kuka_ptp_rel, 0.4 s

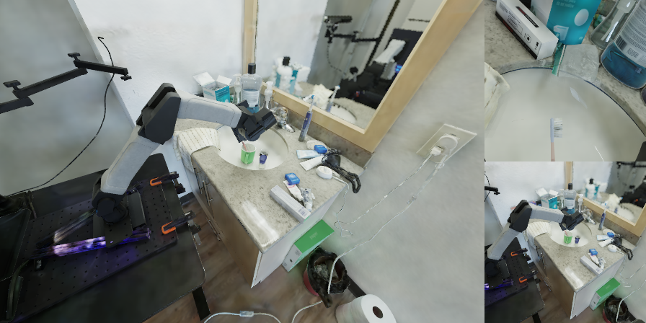R joints -4 137 112 -39 -65 -82, 545 100 63, 25 89 -38, 94 -12 33, 41. Camera 196 -449 518, 38 61 -70, 85 -52 1

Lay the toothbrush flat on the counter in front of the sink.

PTP_REL {A1 0.02, A2 0.13, A3 -1.25, A4 2.13, A5 0.11, A6 0.95}
GRIP(40.5)
